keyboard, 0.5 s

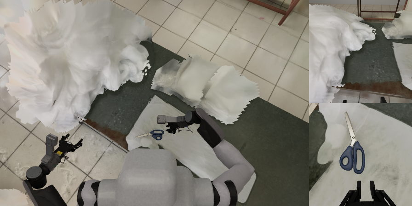R 61 1269 354, -46 89 3, 7 0 100, 17. L -434 1118 258, 31 57 76, 92 1 -38, 70. Camera 1332, -1 93 38, 100 1 0

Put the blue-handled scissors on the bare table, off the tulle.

R> a40 f16 l5 x1
